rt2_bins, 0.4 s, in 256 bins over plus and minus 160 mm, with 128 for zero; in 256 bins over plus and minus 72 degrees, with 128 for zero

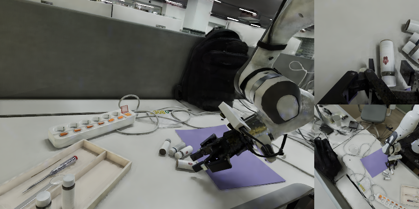R 397 -41 28, 35 61 -71, 87 -49 1, 47. Camera 75 327 366, 80 -49 -36, -45 -87 18

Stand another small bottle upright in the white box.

0 128 128 128 128 128 128 121
